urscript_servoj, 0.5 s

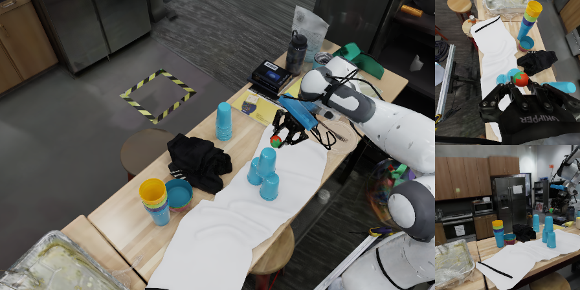R joints -9 -10 -18 -125 33 107 53, 481 -95 296, 15 55 -82, 99 -7 14, 37. Camera 79 520 1262, 44 -38 -81, -66 -75 0
servoj([-0.1520, -0.1678, -0.3058, -2.1750, 0.5736, 1.8598, 0.9328])
rq_move(147)

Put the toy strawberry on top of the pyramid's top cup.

servoj([-0.1305, -0.1531, -0.2820, -2.2260, 0.6029, 1.9366, 0.9263])
rq_move(254)
